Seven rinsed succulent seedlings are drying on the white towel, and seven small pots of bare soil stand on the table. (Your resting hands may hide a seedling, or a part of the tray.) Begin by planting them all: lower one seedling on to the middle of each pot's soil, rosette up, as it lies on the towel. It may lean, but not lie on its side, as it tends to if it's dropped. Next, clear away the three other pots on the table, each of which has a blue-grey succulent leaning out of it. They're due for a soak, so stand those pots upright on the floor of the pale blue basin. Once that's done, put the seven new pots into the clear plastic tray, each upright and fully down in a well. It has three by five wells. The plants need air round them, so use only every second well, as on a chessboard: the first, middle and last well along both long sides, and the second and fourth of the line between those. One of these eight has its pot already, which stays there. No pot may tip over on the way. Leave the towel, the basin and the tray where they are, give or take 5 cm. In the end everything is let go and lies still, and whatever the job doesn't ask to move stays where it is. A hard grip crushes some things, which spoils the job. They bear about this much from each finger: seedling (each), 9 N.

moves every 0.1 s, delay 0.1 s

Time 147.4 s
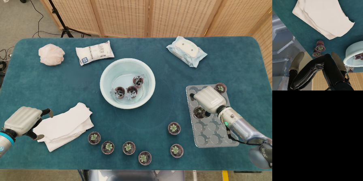C568 R563689305478597487448500585066e598586244 L410670284550585485528501596068e379586191

R474501478500488500500
R473502478500488500500
R473502478500488500500
R474503479500489500500
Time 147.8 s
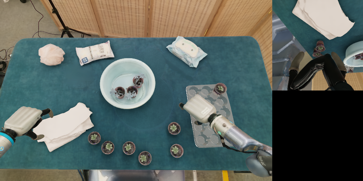C568 R553690296481597483434500576066e598586244 L410670284550585485528501596068e379586191

R483502488500493500500
R486504490499496501500
R487505490500497500500
R487506489
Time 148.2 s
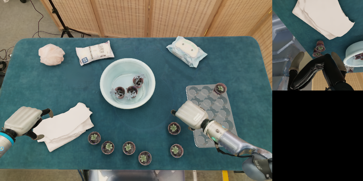C568 R545691291482597482428500569066e597587245 L410670284550585485528501596068e379586191

R490505492500499500500
R493504494500499500500
R494502495499499501500
R495502495
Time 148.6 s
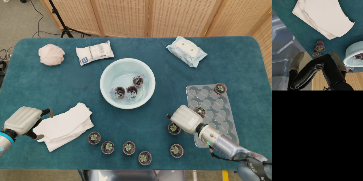C568 R542693288483597481426500567066e597590245 L410670284550585485528501596068e379586191

R495503495500498500500
R494503494
R495503495
R498502497
